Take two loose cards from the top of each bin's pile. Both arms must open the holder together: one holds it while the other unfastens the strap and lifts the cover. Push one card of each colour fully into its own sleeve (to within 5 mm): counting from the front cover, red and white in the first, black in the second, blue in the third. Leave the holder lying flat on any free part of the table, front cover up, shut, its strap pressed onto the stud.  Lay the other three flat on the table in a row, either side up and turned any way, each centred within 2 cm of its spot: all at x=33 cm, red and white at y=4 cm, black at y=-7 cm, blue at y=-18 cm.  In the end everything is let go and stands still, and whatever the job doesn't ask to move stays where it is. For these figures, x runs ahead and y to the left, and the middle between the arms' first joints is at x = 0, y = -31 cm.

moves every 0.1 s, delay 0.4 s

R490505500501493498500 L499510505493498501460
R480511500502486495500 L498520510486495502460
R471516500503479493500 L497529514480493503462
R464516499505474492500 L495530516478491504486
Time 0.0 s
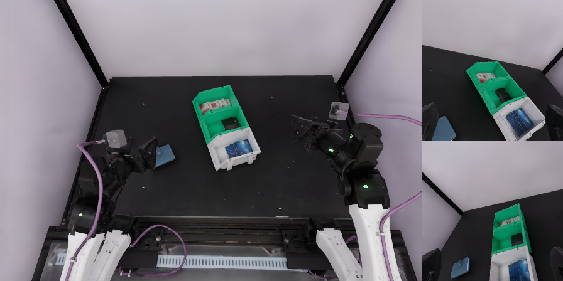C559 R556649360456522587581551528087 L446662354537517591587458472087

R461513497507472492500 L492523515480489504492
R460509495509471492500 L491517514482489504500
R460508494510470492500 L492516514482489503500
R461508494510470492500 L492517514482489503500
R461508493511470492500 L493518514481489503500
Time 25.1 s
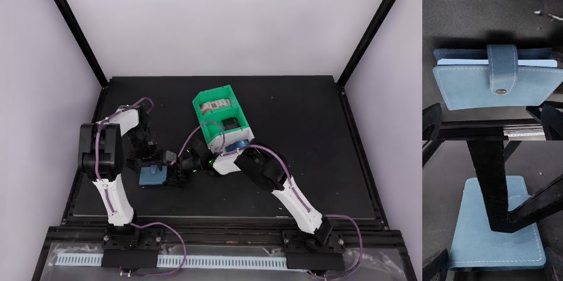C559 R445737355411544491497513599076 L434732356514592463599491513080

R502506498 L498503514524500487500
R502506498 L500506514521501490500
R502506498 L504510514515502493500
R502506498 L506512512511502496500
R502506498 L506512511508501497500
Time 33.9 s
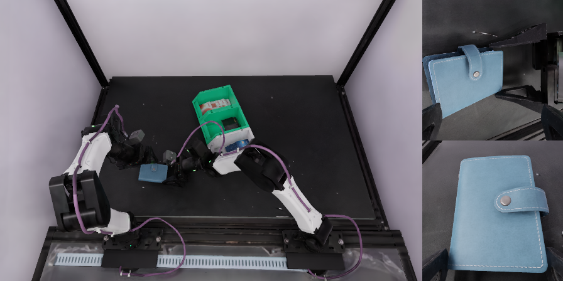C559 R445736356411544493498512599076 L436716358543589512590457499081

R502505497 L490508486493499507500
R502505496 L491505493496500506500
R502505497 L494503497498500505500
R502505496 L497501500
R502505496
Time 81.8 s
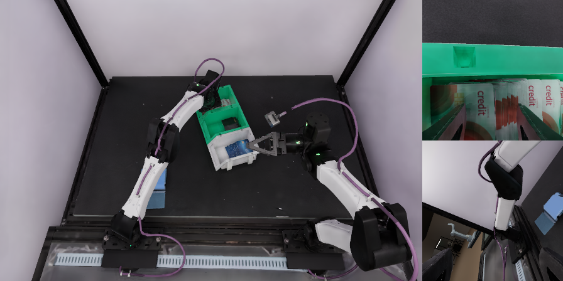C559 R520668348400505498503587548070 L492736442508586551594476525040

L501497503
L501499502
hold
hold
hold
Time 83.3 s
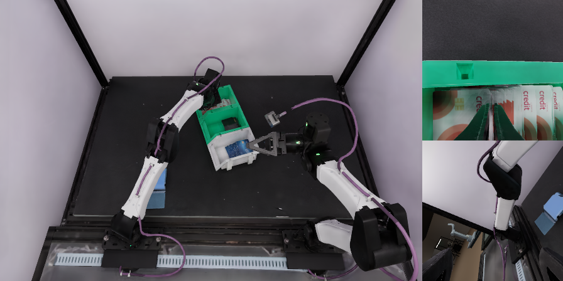C559 R520668348400505498503587548070 L491734444507584554594476525003

L483512495497496507500
L485512495497497506500
L486512495497497505500
L486511495497497505500
L487508497498497505500
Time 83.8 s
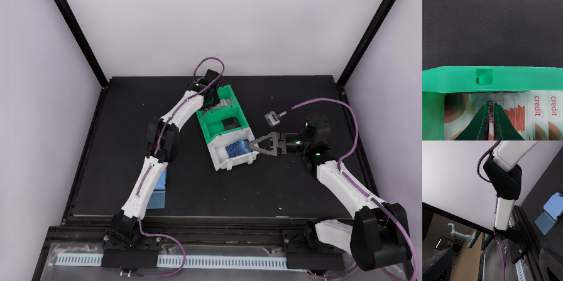C559 R520668348400505498503587548070 L489735444502584554594481527003

L488506498498497504500
L488506498498497504500
L489506498498498504500
L490506497498498503500
L492505497498498502500
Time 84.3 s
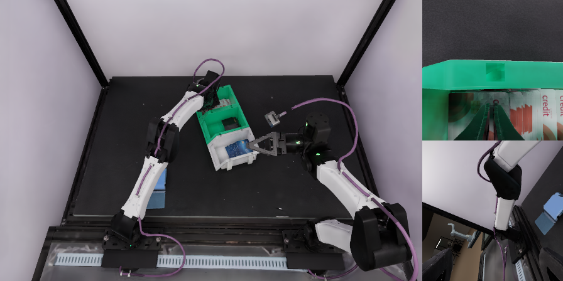C559 R520668348400505498503587548070 L488736444500585553595483528003

L495505497
L498502499
hold
hold
L502499500
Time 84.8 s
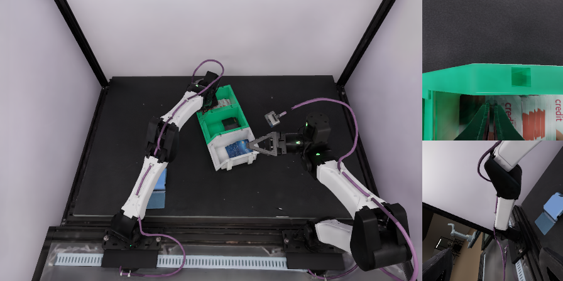C559 R520668348400505498503587548070 L485737443496585553594486530003

L502499501
L502499501
L502499501
L502499501
L502499501
L502499501
L502499501
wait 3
L501504499
L501505499
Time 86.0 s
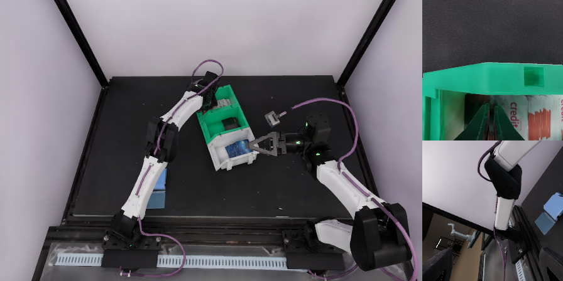C559 R520668348400505498503587548070 L485737443495585552594487530003

L501506499
L501508499
L501508499
L501508499
L501508499
L501508499
L501508499
L500507499
L500506499
L500504499
L500504498
L500504498
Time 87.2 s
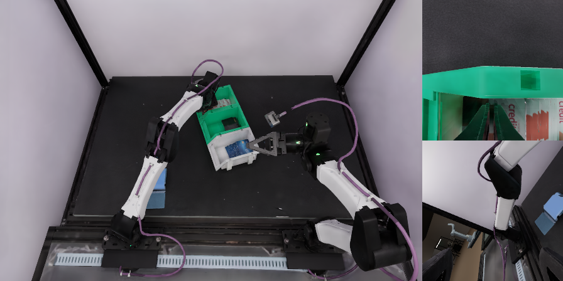C559 R520668348400505498503587548070 L485738443496585553594486530003

L500504497
L500503497
L500503497
L500503497
L500503497
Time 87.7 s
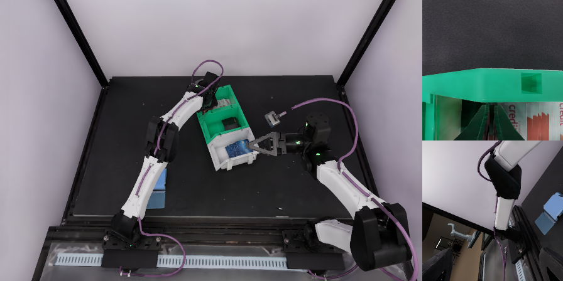C559 R520668348400505498503587548070 L485738444496584554594485530003

L500503498
L500503497
L500503498
L500503498
L500503498
L500503498
L500503498
L500503498
L500503498
L499502498
L501501499499501501505
L503500500500501500505
L505499501500501500507
L506499503501501499506
L505499504
L504500505
L504500506
L504500506
L504500506
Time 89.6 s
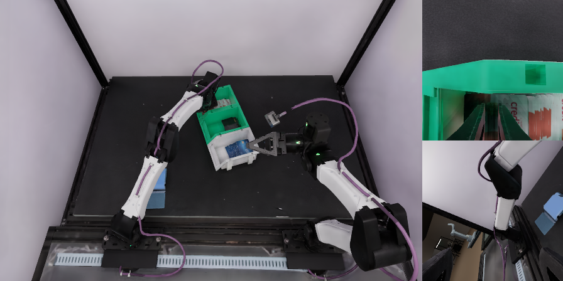C559 R520668348400505498503587548070 L485738443496586551594487530010

L504500506
L504500505
L503500504
L502500503
L502500503
L502500502
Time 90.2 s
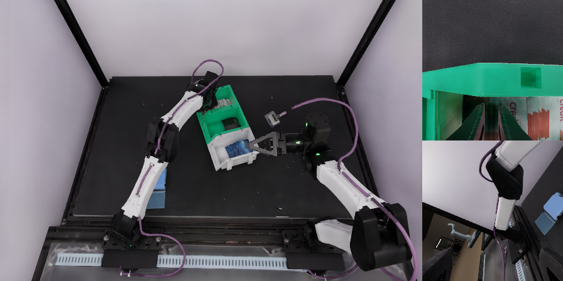C559 R520668348400505498503587548070 L485738443496586552594486530010

L502500502
L501501501
hold
L502500500500500500505
L503500500500500500505
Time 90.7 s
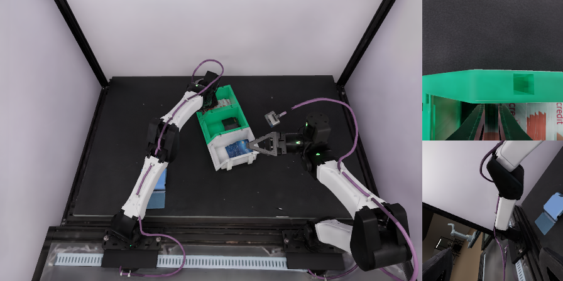C559 R520668348400505498503587548070 L486738444497585553594485530010

L505500500500500499508
L506500499500501499505
L505500498
L504500497
L504500498
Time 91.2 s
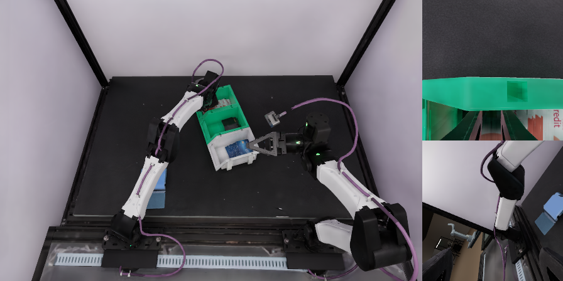C559 R520668348400505498503587548070 L486737445497584554594484530016

L504500498
L504500497
L503500497
L502501497
L502501497
L502501497
L501501497
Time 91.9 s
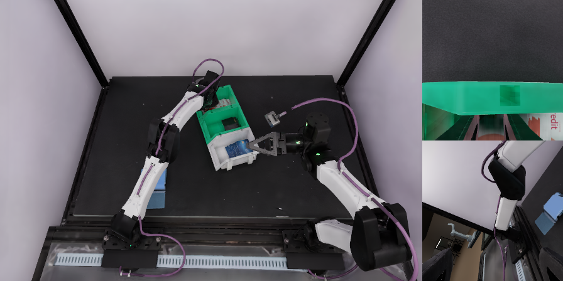C559 R520668348400505498503587548070 L487737445497584554594484530019

L501501498
L500501498
L501501498
L500501498
L500501498
L500501498
L500501498
L500501498
L500501498
L500501498
L500501498
L500501498
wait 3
L500500498499502502500
L500500498500505504500
L501499499500505503508
L502499500500504503508
L502499500500503502514
L502499501500502502509
L500500503500502501506
L496500505
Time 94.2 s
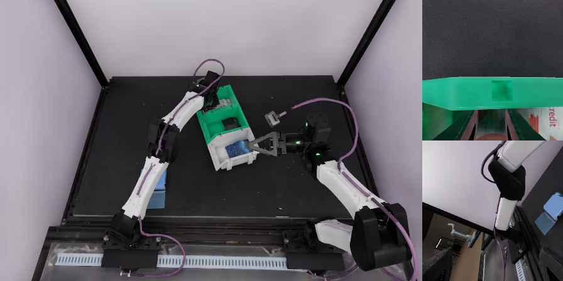C559 R520668348400505498503587548070 L487737445497584555595485528024

L494501506
L494500507
L494500506
L494501506
L495501505
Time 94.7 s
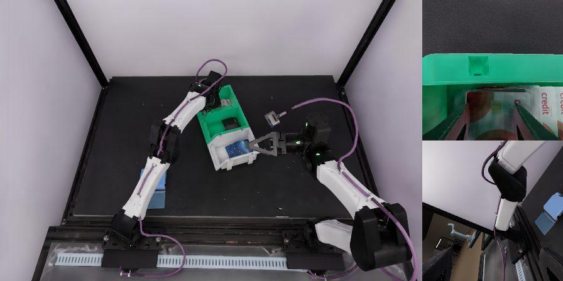C559 R520668348400505498503587548070 L489737443498585553596486525035

L497500504
L497501504
L497501504
L497501504
L497500504
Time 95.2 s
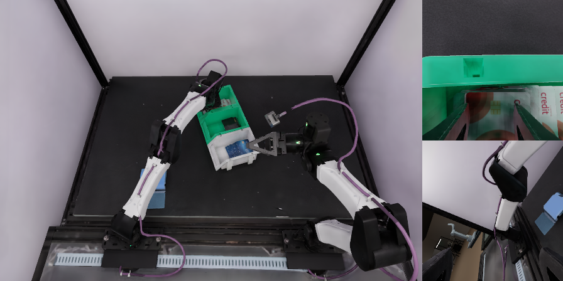C559 R520668348400505498503587548070 L490737443499585553596487524035

L497501503
L497501502
L498501501
hold
hold
hold
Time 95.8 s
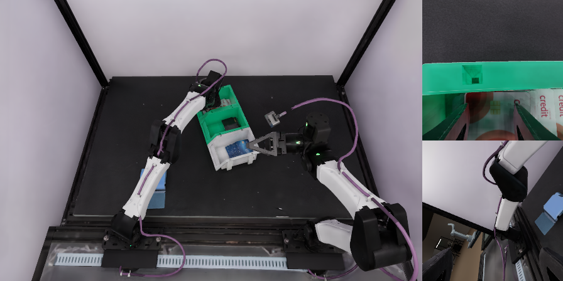C559 R520668348400505498503587548070 L490737444499584554596486524035

L499501499500498500500
L499502499500497499500
L499502499500495498500
L499503499500493497500
L499503499500491495500
L498503499500490495500
L498503499500489494500
L498503498500489494500
L498502498500489494500
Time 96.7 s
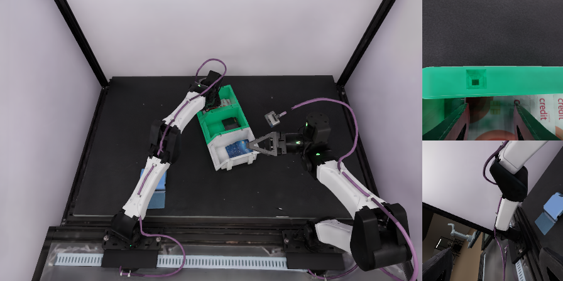C559 R520668348400505498503587548070 L489737445499584554595484526035

L498501497499490495500
L498501496499492496500
L498501496498494497500
L499501495498496498500
L499501495498497499500
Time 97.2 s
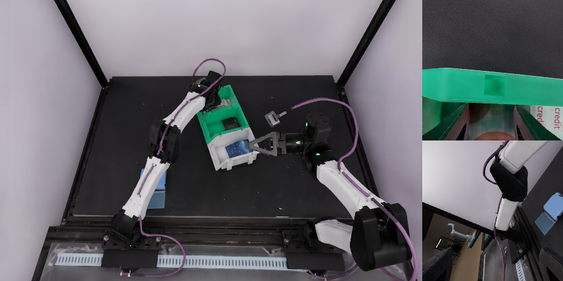C559 R520668348400505498503587548070 L489737445499583555591477536035

L499501495
L499501495
L499501495
L499501495
L500501495
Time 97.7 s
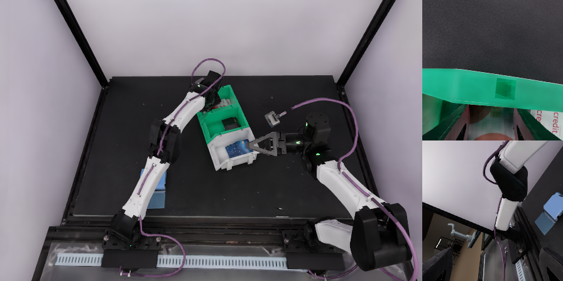C559 R520668348400505498503587548070 L489737446499583555588475540035

L500501495
L500501495498500501491
L501500495499500500491
L502500496499500500485
L503499497500501499491
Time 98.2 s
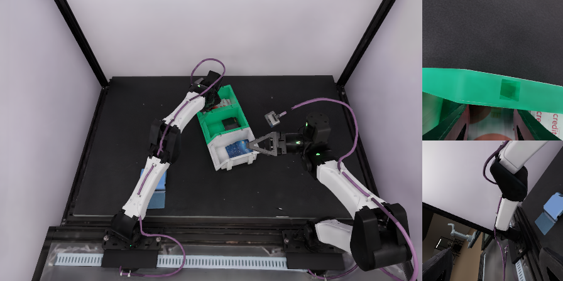C559 R520668348400505498503587548070 L489737446498583555587474542035

L505498498500501499494
L506499498
L506498499
L506498499
L506498499
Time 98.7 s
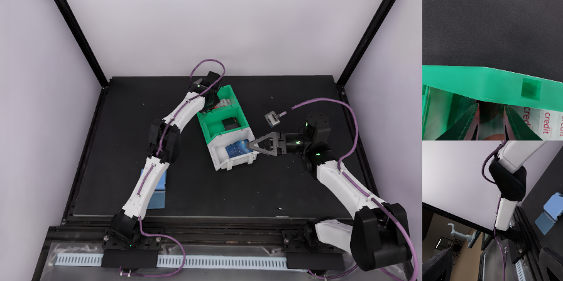C559 R520667348400505498503587548070 L487737445496584555587476544019

L507498499
L507498499
L506498499
L507497499500503499500
L509497499500504500500
L510497500500504500500
L511496500500503499500
L510496502501503499500
L509497502501503499500
L509497502502503499500
L509496503502503499500
L509497503502503499500
